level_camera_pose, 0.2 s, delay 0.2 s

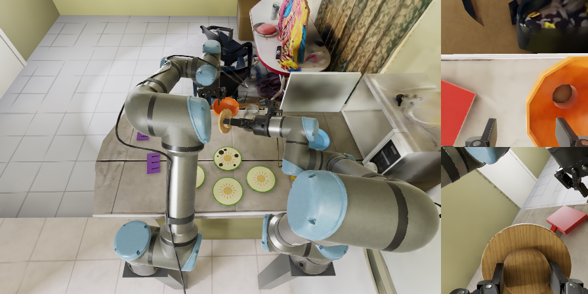R 45 713 616, -82 37 43, 56 67 49, 49. L -30 877 881, 1 100 -1, 100 -1 1, 62. Camera 997, 1 82 57, 100 -1 0
R511678404418537543556567549049 L492719470501600499600499501062

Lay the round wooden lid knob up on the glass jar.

R511677402416534542554567552009 L492719470500600499600500501062
